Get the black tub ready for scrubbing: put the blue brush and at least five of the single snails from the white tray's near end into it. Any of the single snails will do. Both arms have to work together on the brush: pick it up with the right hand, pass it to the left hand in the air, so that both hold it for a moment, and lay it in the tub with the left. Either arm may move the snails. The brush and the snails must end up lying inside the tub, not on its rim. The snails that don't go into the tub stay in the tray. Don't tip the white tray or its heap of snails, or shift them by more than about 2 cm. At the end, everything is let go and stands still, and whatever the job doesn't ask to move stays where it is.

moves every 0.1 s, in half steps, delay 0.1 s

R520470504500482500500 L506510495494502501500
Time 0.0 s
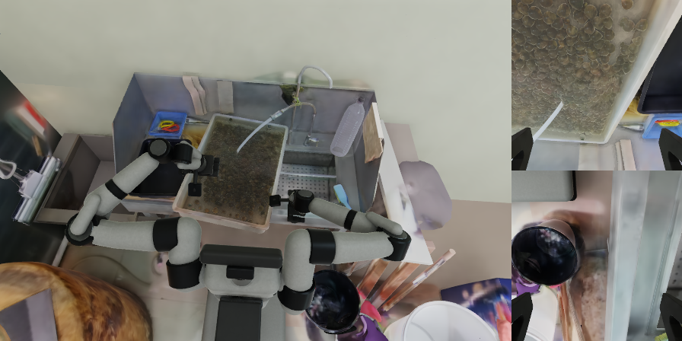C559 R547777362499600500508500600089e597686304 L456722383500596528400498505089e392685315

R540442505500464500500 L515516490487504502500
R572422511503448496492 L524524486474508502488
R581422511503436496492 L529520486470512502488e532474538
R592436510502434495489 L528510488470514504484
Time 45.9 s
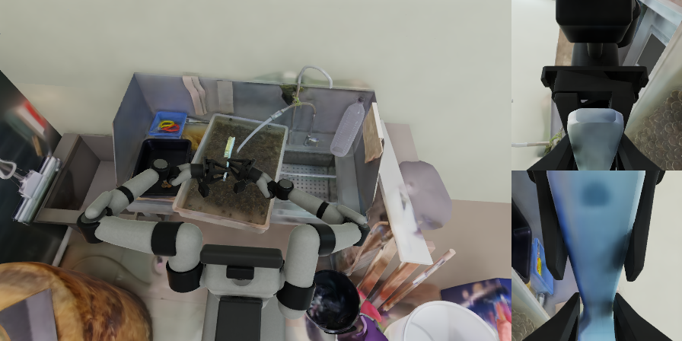C559 R477734399412493546521405525023e585720324 L480731386596524511479594475027e396686318

hold
hold
hold
hold
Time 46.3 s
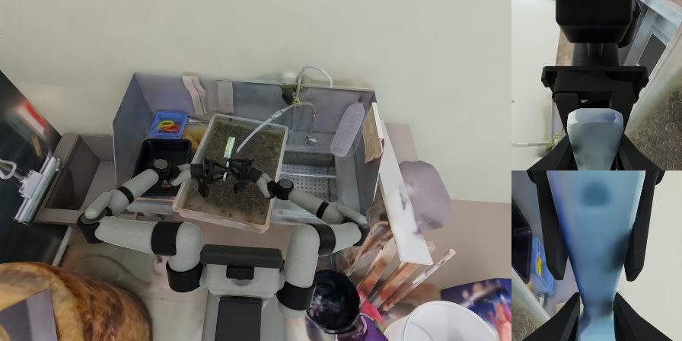C559 R477734399411493546521405525023e585720325 L480731386596524511479595475026e396686318

hold
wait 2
R500498500500500500540
R501498502500500500540
R500498500501500502538
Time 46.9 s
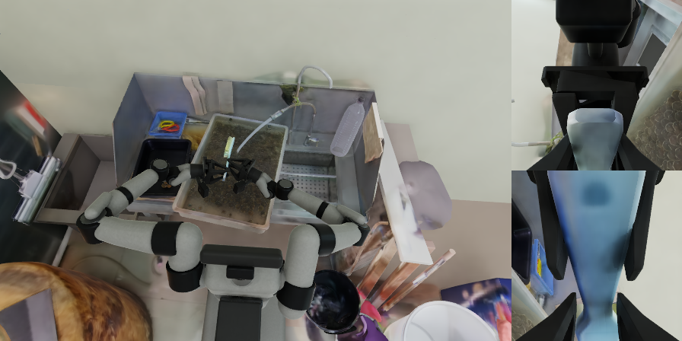C559 R477734399411493546521405525055e585720325 L480730386596524511479595475026e396686318

R500500500500500500517
hold
hold
hold
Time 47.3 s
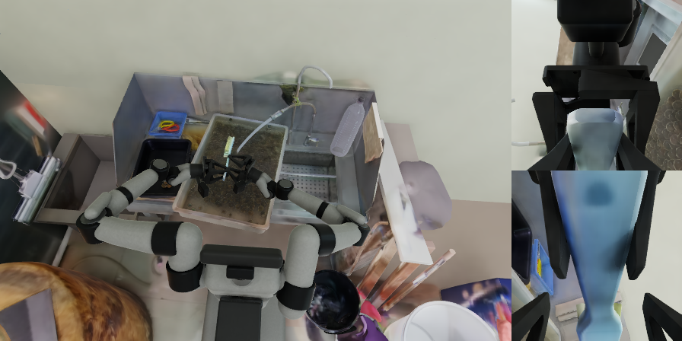C559 R477734398411493545521405525065e587718322 L479730386597523511480595476026e396686318

hold
R532504484 L466506508
R564506468 L431512514499500503490
R598510454e558474429 L388526522500500522490
R609516446e559470417 L370530522501504538490
R591520454 L363528526502506553490
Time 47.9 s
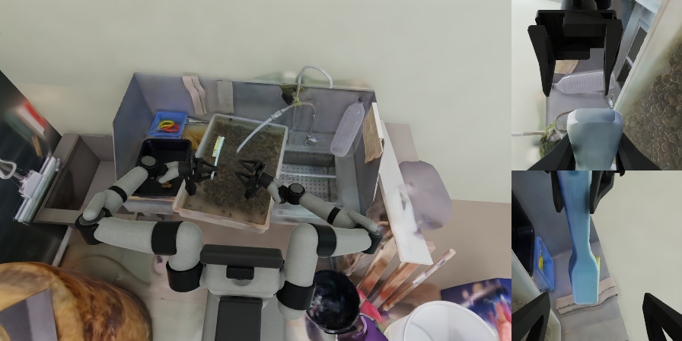C559 R495735389411493545520405525065e594713314 L457736389591540509463590475026e396685318

R569516468 L366524527504506561490e500492504
R532500484 L372516526507510564490e504492512
R508494494e506518481 L375522522503510565490
R500496500e504532485 L375536518501510569490
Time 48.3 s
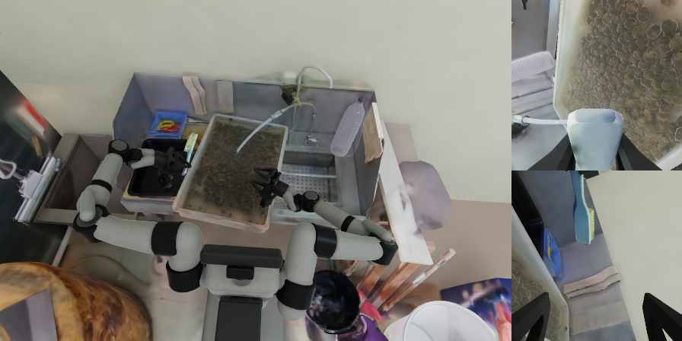C559 R502735387412493546520405524065e598710307 L433740393568573506429567480026e396683320

R496508493 L386526523504512567490
R498512492 L388520531506512566490
R498502496 L381532530504510567490
Re502520490 L385556526502510562490
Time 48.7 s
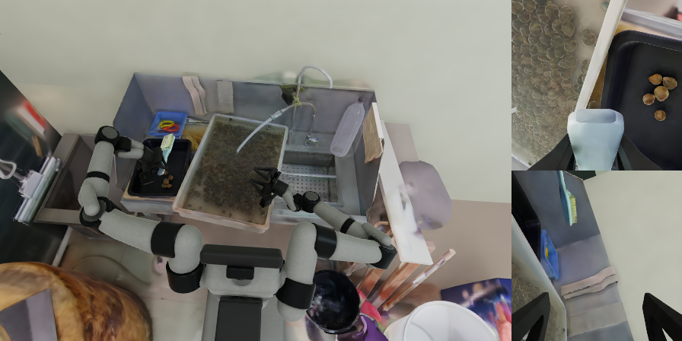C559 R501736387411493546521405525065e598714305 L404745400519598506403520489026e399686325

Re503526487 L394574524502508557490
R500504496 L424610513498508546490
R497506495 L448630512497508535490
L465640511496504520490
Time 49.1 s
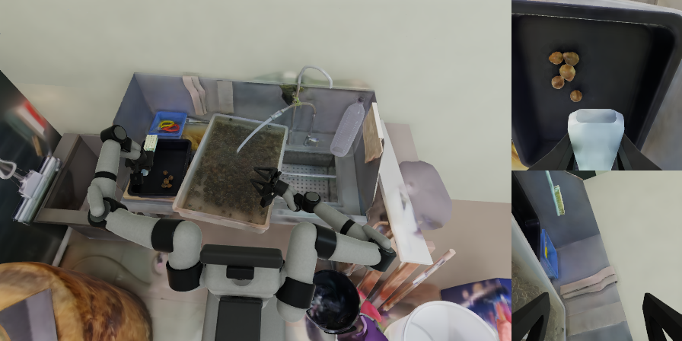C559 R501736386411493546521405525065e599716304 L388761404489599506401490494026e399696329

L482642509e520584521
Re499524489 L496626506e523552520
R502498504e499526489 L499604503
L502566508
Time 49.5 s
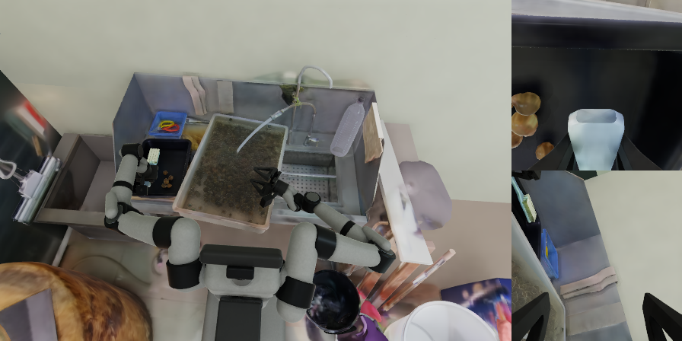C559 R501736386411493546520405524065e599718303 L385788404488599504401488495026e402710332

L504550507
L504528503e513494512
L503512501e506486508
L500494504
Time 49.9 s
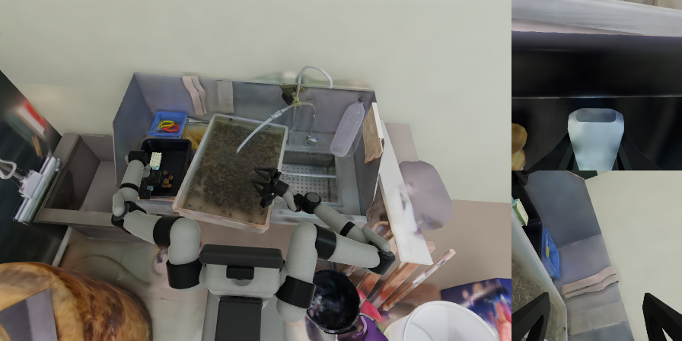C559 R501737386411493546520405525065e599718303 L385795404487599504401487495026e404712334

L499490507
L500494504
L500494504
L499496503
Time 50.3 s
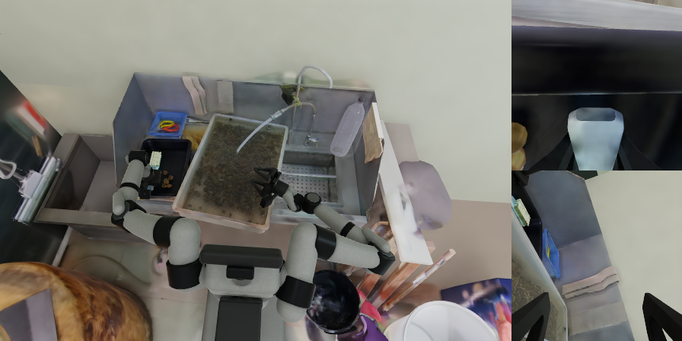C559 R501736386411493546520405525065e599719303 L385794405487599505401487495026e405711334

hold
hold
L502500499500500500516
L503500501500500500516
L497500499500500500515
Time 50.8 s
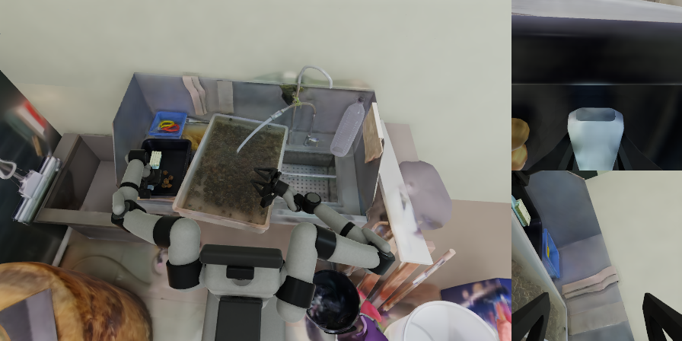C559 R501736386411493546520405525065e599719303 L386794405488599505401488495038e405711334

hold
hold
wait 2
L499466498
L501432497
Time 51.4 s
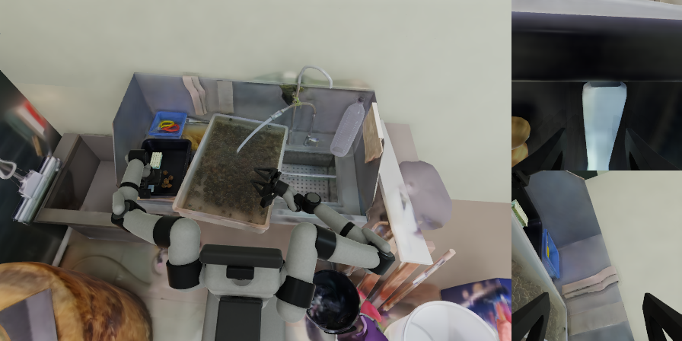C559 R501736386411493546520405525065e599719303 L387791405489599504401489495041e403708333

L499386498
L496362496
L499362489504498503514e486398476
L503372483502500504514e495396476
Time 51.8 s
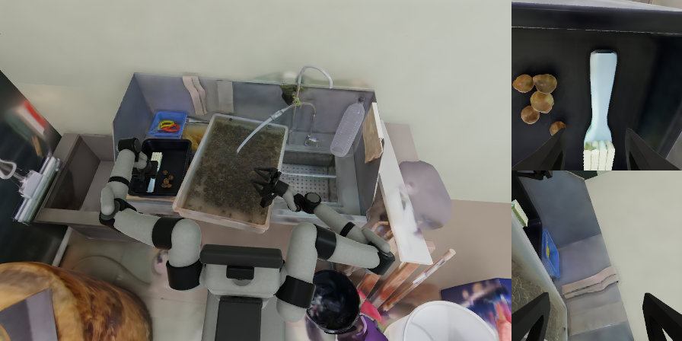C559 R501736386411493546520405525065e599719303 L389766403489599504401489495050e401695330

L502400486502500504512
L500422491503498501506
L499466489
L496494493
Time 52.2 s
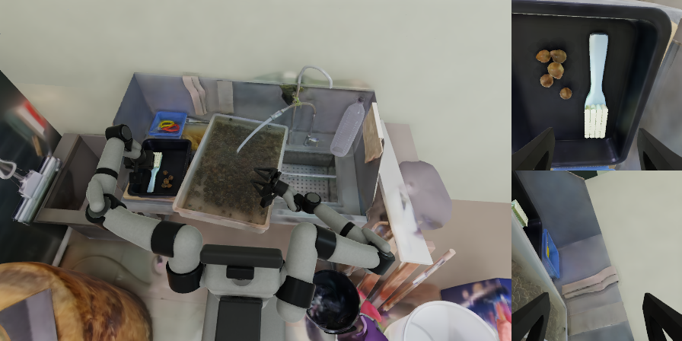C559 R501736386411493546520405525065e599719303 L390751403489599508401489495059e400685327

L496508491
L497508490
L496508491
L496508491
L497506495
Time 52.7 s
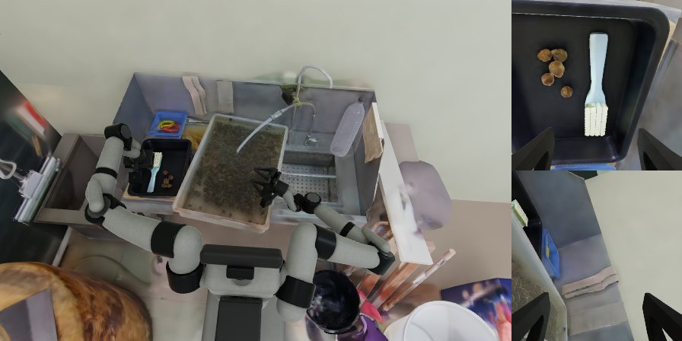C559 R501736386411493546520405525065e599719303 L390752402489599507401489495059e400684327

L498504496
hold
hold
hold
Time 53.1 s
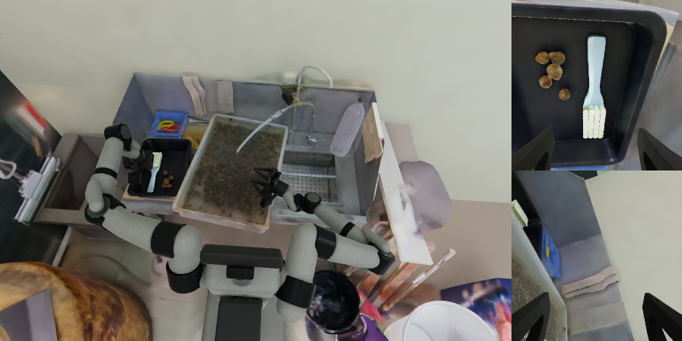C559 R501736386411493546520405525065e599719303 L389752402488599506401489494059e400684327

hold
hold
hold
hold
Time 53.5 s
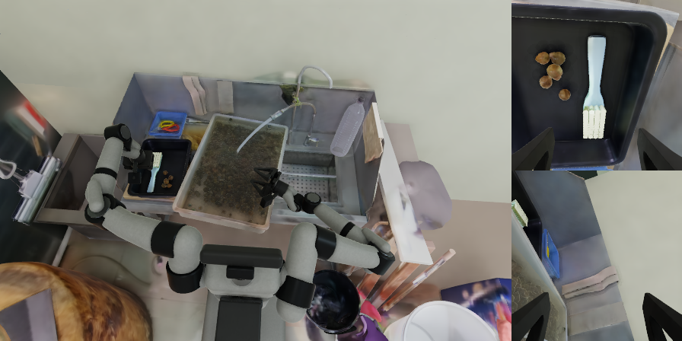C559 R501736386411493546520405525065e599719303 L389752402488599506401489494059e400684327

hold
hold
hold
hold
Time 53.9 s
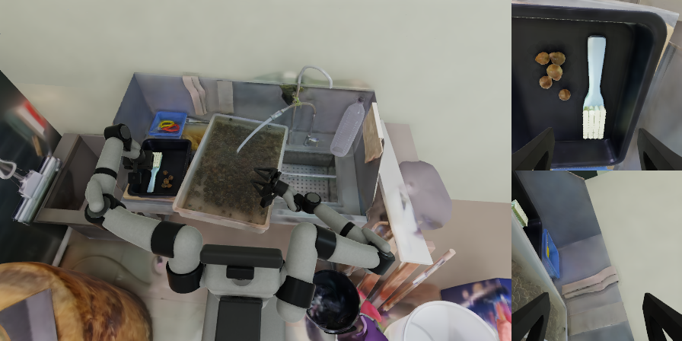C559 R501736386411493546520405525065e599719303 L389752402488599506401489494059e400684327

hold
hold
hold
hold
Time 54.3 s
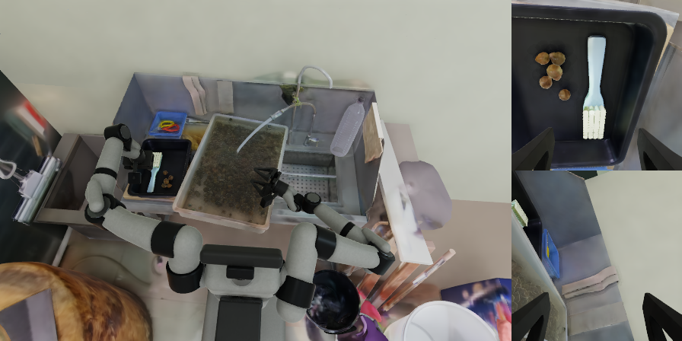C559 R501736386411493546520405525065e599719303 L389752402488599506401489494059e400684327

done
